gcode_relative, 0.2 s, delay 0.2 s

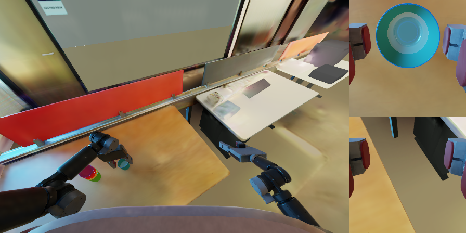R 529 -398 206, 72 2 -69, 1 -100 -1, 105. L 441 391 70, 9 2 -100, 21 -98 0, 106. Base. Camera 78 2 971, 69 0 -73, 0 -100 0

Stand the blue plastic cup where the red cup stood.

T2 G91 G1 X0.7 Y-0.2 Z0.3 A0.0 B0.0 C-0.1 S20.3
